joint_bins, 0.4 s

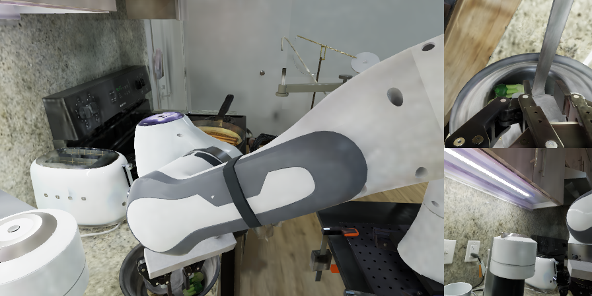R joints 74 61 -67 -115 69 121 31, 568 115 23, 0 2 -100, 88 47 0, 32. Camera 462 489 491, 4 -91 -41, -100 -5 0

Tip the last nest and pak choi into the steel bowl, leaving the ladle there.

149 108 88 131 97 100 142 91
